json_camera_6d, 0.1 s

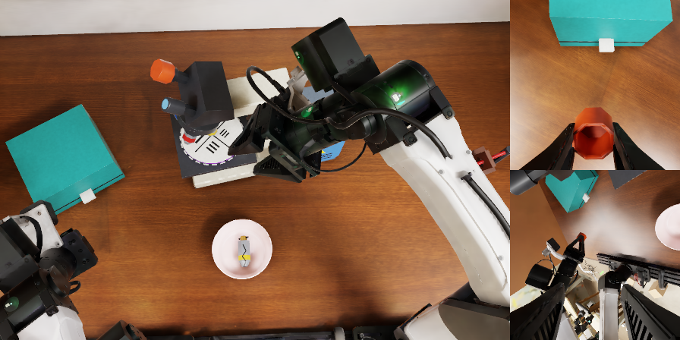R -9 -17 593, -72 32 61, 67 52 53, 49. L -322 133 745, -16 -15 97, 86 -50 6, 32. Camera 888, 1 -37 -93
{"right": {"position": [-0.009, -0.017, 0.593], "rotation": [0.152, -0.794, 0.588, 0.674, 0.519, 0.526], "gripper": 0.049}, "left": {"position": [-0.322, 0.133, 0.745], "rotation": [-0.482, -0.850, -0.213, 0.861, -0.504, 0.064], "gripper": 0.032}}

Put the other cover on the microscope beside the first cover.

{"right": {"position": [-0.012, -0.017, 0.590], "rotation": [0.148, -0.793, 0.591, 0.670, 0.520, 0.530], "gripper": 0.049}, "left": {"position": [-0.290, 0.111, 0.737], "rotation": [-0.495, -0.812, -0.309, 0.850, -0.527, 0.022], "gripper": 0.024}}
